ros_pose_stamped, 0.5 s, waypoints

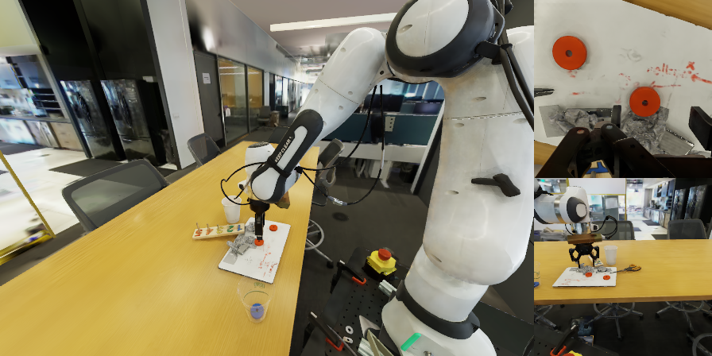R 494 43 69, -1 -1 -100, -64 77 0, 63. Camera 106 448 565, 60 -68 -43, -75 -66 0
pose: {position: {x: 0.4940, y: 0.0428, z: 0.0693}, orientation: {x: 0.338, y: -0.941, z: 0.004, w: 0.008}}
gripper: {position: 0.0630}

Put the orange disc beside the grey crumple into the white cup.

pose: {position: {x: 0.5017, y: 0.0432, z: 0.0537}, orientation: {x: 0.345, y: -0.939, z: 0.001, w: 0.003}}
gripper: {position: 0.0633}
